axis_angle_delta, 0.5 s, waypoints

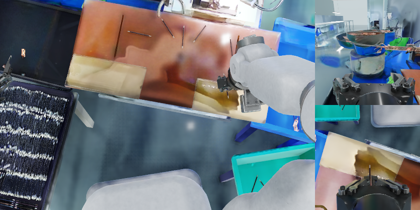R 383 -296 58, 14 0 -99, 1 100 0, 3. L 541 326 154, 93 -25 -27, -26 -96 -1, 88. Camera 85 -47 1136, 25 -4 -97, -15 -99 0

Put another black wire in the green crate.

right position: -13.4 -6.1 -1.9; rotation: 0.14 0.73 -0.67 7.7; gripper: 0.0
